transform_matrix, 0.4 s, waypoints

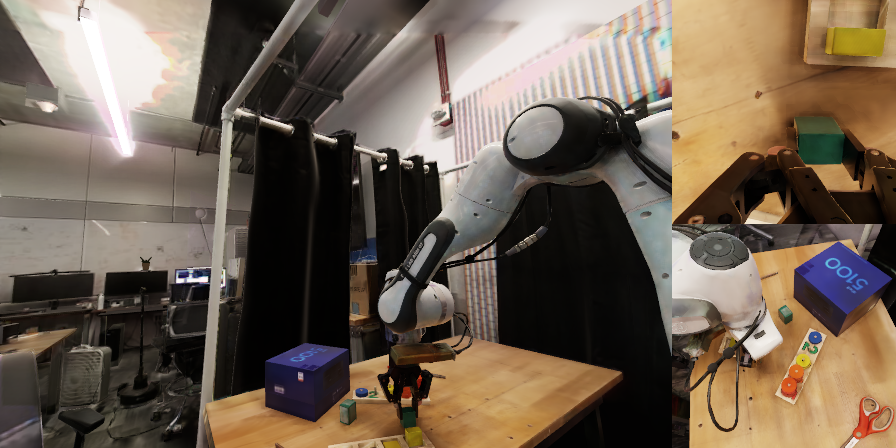R 516 55 27, 0 0 -100, 25 97 0, 32. Camera -74 489 392, 90 -41 14, -40 -91 -4
matrix: -0.968 0.251 -0.004 0.516 0.251 0.968 0.004 0.055 0.005 0.003 -1.000 0.027; gripper: 0.032

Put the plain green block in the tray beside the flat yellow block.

matrix: -0.968 0.251 0.002 0.493 0.251 0.968 -0.002 0.116 -0.003 -0.001 -1.000 0.077; gripper: 0.000
